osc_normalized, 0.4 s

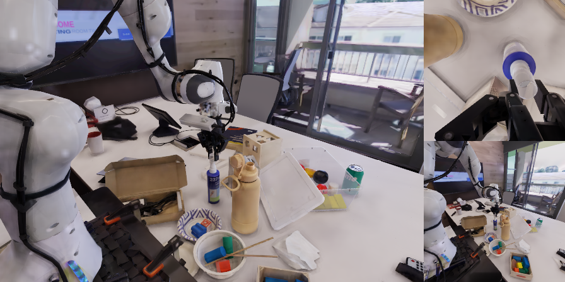R 535 88 202, -4 -7 -100, -9 99 -7, 24. Camera -16 -467 652, 63 64 -44, 71 -71 -2

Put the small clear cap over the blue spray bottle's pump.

[-0.002, -0.002, -0.009, 0.000, 0.000, 0.000, 1.00]
